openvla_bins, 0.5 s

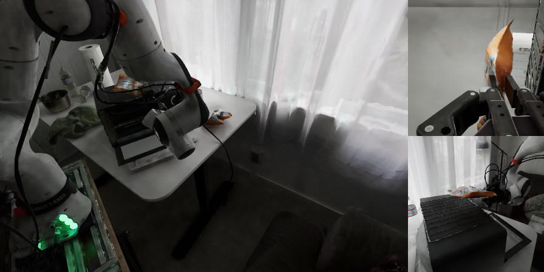R -247 -183 868, -55 -72 43, -10 56 82, 16. Camera 640, -7 -77 -63

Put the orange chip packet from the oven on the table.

128 128 128 127 128 128 45
